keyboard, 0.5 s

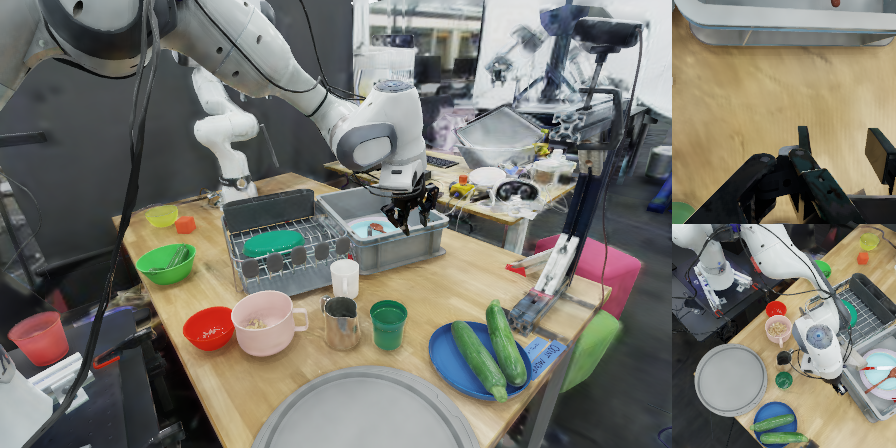R 168 353 716, 21 93 29, 90 -30 30, 45. Camera 534, -2 43 90, 100 5 0

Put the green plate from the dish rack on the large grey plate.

> a182 r1 w81 q24 l6 x1
